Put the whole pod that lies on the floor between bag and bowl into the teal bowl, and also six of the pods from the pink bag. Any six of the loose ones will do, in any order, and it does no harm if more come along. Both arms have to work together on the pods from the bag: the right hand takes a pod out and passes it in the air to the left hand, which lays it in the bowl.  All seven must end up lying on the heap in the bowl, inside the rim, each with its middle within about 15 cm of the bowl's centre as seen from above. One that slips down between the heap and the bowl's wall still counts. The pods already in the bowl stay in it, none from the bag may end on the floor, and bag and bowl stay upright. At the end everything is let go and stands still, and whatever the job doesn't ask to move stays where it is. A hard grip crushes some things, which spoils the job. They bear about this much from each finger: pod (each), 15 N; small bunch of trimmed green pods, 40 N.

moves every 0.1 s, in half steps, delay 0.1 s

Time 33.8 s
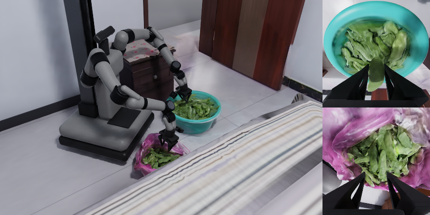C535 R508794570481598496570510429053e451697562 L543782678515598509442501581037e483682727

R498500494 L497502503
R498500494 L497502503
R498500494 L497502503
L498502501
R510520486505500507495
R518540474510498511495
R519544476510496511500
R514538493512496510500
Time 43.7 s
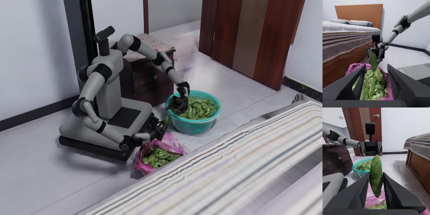C535 R508752577565493575576509435033e407704543 L515742589442504418418491557054e497714703

R500492506 L507498495
R502494506 L507498495
R500496506 L503498497
R499498504
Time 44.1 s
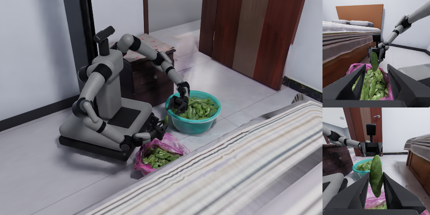C535 R509752577564492576577509436033e408704543 L516742589443504418418491556054e497714703

hold
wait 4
L488508474497500503500
L475518449496500506500
L462518442496502506500
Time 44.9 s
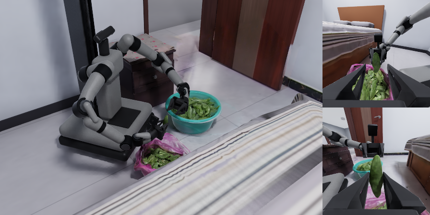C535 R509751577564491576577508437033e408705543 L515743586444502417417491555054e497715701

L462512448
L471508462
L476506468
L481506477
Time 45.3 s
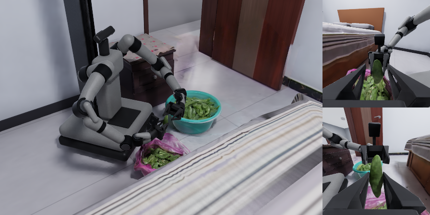C535 R509751577564491576577508437033e408705543 L509744576444499417417491556054e497720695

L483506483
L490508491
L492510496
L496508499502500499495
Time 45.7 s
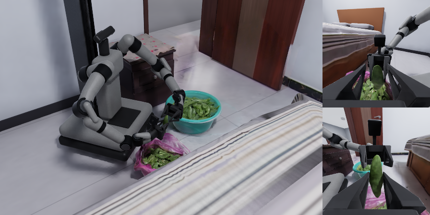C535 R509751577564491576577508437033e408705543 L507743573444499417418491556054e497721692

L496508499502500499495
L494508500502502499495
L494508502502502499495
L496504501500502500495
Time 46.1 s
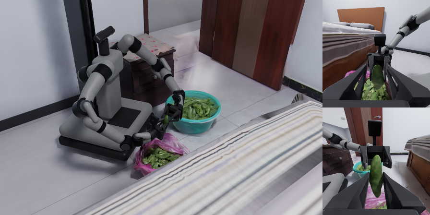C535 R509751577564491576577508437033e408705543 L507744573444499417417491556048e497721692

L498504501500502500495
L500502500500500500495
L498500501500502500495
L498498501500500500495
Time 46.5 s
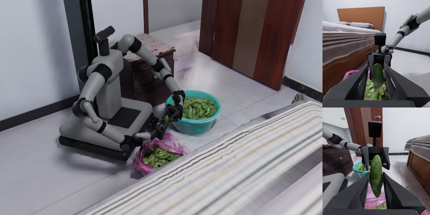C535 R509751577564491576577508437033e408705543 L507745573444500417417490556039e496721692

L498498501500500500495
L500500500500500500495
L500500500500500500495
L503500501500500500495
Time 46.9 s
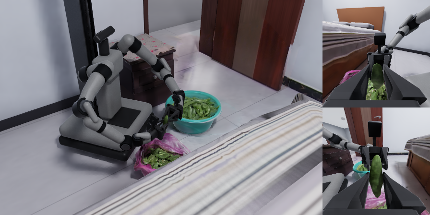C535 R509751577564491576577508437033e408705543 L507745573444500417418490556032e496721692

L503500501500500500495
L500498500500500500495
L502500499500500500495
L503500501500500500495
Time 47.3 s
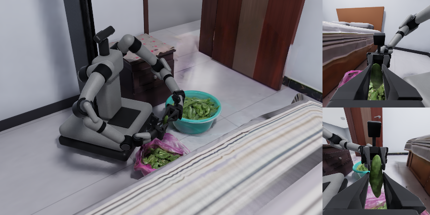C535 R509751577564492576577508437033e408705543 L506745573444500417418490556027e496721692

L500500500500500500495
L500500500500500500495
L500500500500500500508
hold
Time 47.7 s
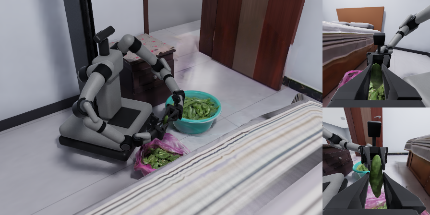C535 R509751577564492576577508437033e408705543 L506745573444500417418490556026e496721692

hold
hold
hold
R500500500501500502515
R500500500501500502515 L500500500
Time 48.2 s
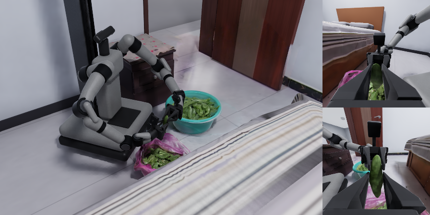C535 R509751577564492576577508437036e408705543 L506745573444500417418490556026e496721692

R497500497500500500509
R496500495
R477506472495500504500 L518500525
R459512447490502508500 L536502553501500497500
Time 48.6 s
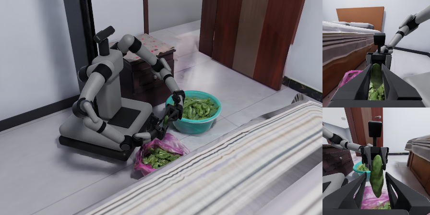C535 R508751577563492577578508437047e407703543 L506745573443500418418490557026e497720693

R468526452469508520500 L562512588517500487500
R487536471450512531500 L573522605530500478500
R505530485440514533500 L575526611545500466500
R515516484438514529500 L568530609554500461500
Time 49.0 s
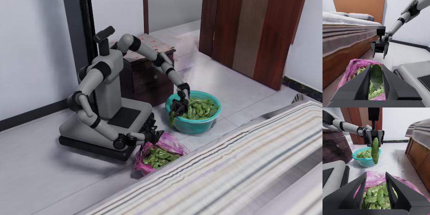C535 R501759571564522573574506433047e403693543 L518749590444518419417490555026e497713701

R514520486438512533500 L566534610556502460500
R510524488438510533500 L568536609556502460500
R513520489439508531500 L568542609556500462500
R514524491441506532500 L568544609555500463500
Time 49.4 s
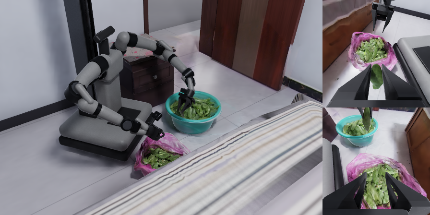C535 R502766569556566551570495429047e403683545 L530757611454562436415492552026e497696708

R516532498442504534500 L570548609551500464500
R520538501442502534500 L568550605550500467500
R519552506444500533500 L566554604548500469500
R520562508444498533500 L564556600546500468500
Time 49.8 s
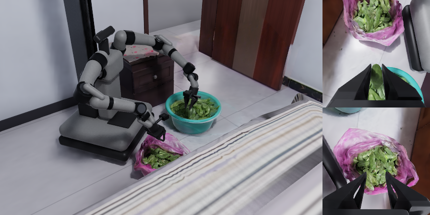C535 R502776568533593517571488430047e415685546 L544768633474590464413495550026e496689708

R520566501447500534500 L563558596544500469500
R522564507452498532500 L562558588542500470500
R522542509465496521500 L559554581540500470500
R515528512476498517500 L556550577537502474500
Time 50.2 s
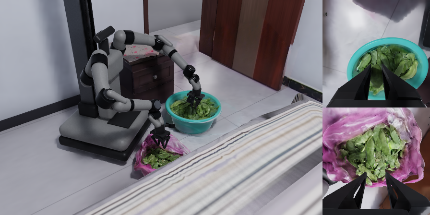C535 R503790568508598483574483435047e436696551 L557781655495600496412497548026e497688706

R509510501488500509500 L541538553527502480500
R508500499 L528528535519500487500
R503494497 L511516513509502495500
R503496497 L504506501
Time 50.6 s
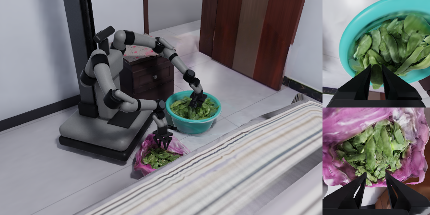C535 R504793569502597476576483437047e444699556 L565787666507599515412500548026e498691703

R503496497
R502496495
R503496497
R501496497
hold
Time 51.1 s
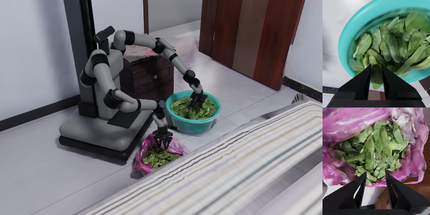C535 R504793569502597475576482437047e444699556 L566788666508599515412500548026e498691702

hold
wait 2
R493522505497500510505
R487542511495500517505
R487544517498498518500
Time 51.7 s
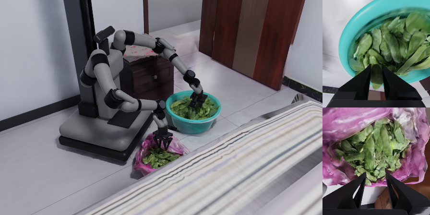C535 R504795568499597474576484437050e445700557 L566788666508599515412500548026e498691702

R486538520501498515500
R493520511500500506500
R498510507
R499506504
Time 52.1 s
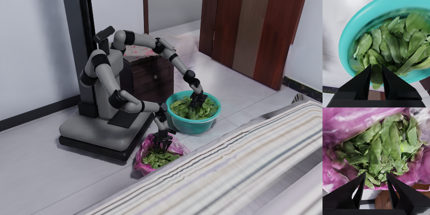C535 R502800570492596473578489438051e449702560 L566788666508599515412500548026e498691702

hold
Re506496504
Re506494504
hold
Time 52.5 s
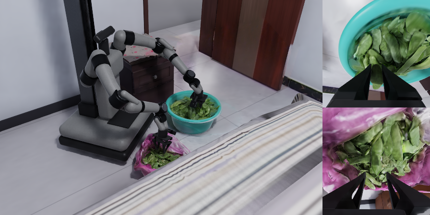C535 R501801571490596474577491437051e449703561 L566788666508599515412500548026e498691702

R508496499
R506496498
R504498499
hold
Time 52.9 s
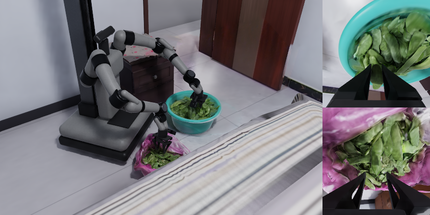C535 R502801571491596473577490438051e449702561 L566788666508599515412500548026e498691702

hold
hold
R502508499503504514495 L498520501
R506516500505508526495 L498540501
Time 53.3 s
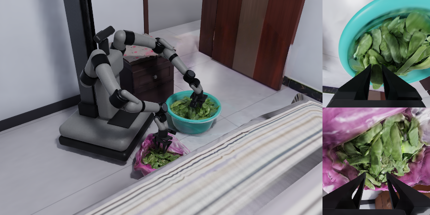C535 R502801571491596474577490437051e450702561 L566788666508599515412500548026e498691702

R505522507510508528495 L494550500500498500500
R508524510508506523500 L493548498
R495530504506504515500 L499528496
R488532502503502508500 L501516497
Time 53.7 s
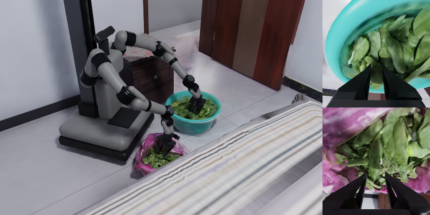C535 R504806569474594478574504433045e458702570 L565797666508598516412500548026e498697700

R482530504505500507500 L504508499
R486522503 L503506497
R488514502 L501504497500500500516
R491512503 L501500497500500500516
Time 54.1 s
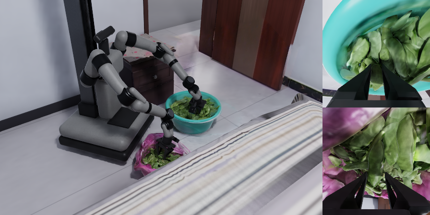C535 R502810569473594478574506433045e458705571 L565799667509598516412500548029e499698700

R491512503 L501498497500500500510
R491510503
R488510502501502504495 L502496499
R488508502501502504495 L502494499
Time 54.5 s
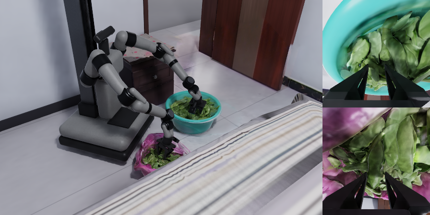C535 R503811569473594478574506433043e458706571 L565799666509598516412500548040e499698700

R488508502501502504495 L500476500
R488506502 L497458499
R488506502 L493438494
R491506503 L491434503
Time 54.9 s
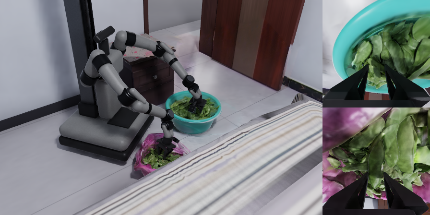C535 R502811569473594478574506433037e458706571 L565794663509598515413501550040e498695700

R491504503503502501495 L484436502
R492504503503502501495 L479436495
R495502498501500502495 L483448495
R495502498 L487460500
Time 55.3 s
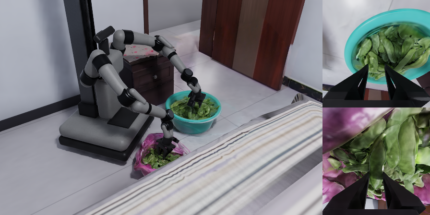C535 R502812569473594479574507433033e458706571 L562782661510598515413501550040e497687704

R494500500 L490482508
R496500499 L493496509
R495502498499500503495 L495502508
R495500498501502502495 L495502508
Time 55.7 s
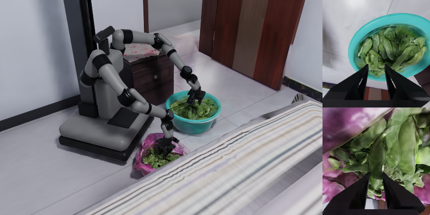C535 R502812569473594479574507433032e458706571 L561778660510598515413502550040e496685705

R496500499501502502495 L495502508
R497500499500502500508 L495502508
L496502508
L498502505
